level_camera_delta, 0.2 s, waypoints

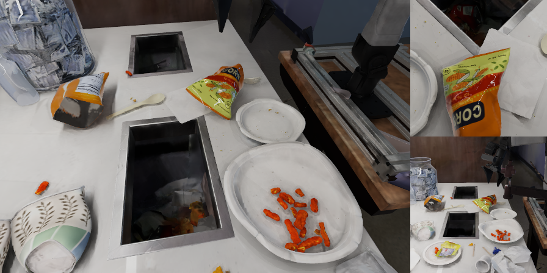R 70 208 505, -33 86 -38, -80 -5 59, 74. Camera 355, 0 74 68, 100 0 0

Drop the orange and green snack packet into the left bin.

R507517500501487491500
